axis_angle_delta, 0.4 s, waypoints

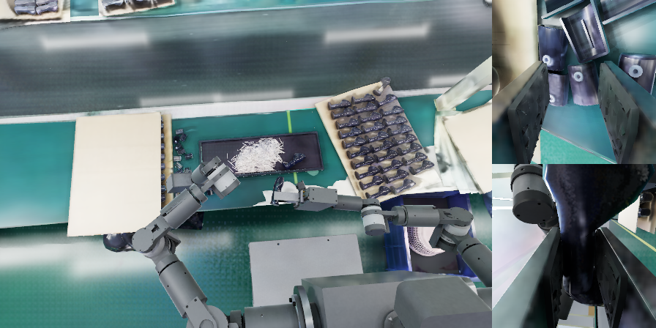R 323 183 195, 14 98 13, 0 13 -99, 17. L 396 497 28, -4 42 -91, 9 -90 -43, 28. Camera 168 293 1139, 27 -2 -96, -8 -100 0

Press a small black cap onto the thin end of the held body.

right position: 0.0 0.0 0.0; gripper: 0.0
left position: 0.1 -0.9 0.0; rotation: -0.64 0.77 0.00 0.9; gripper: 2.8
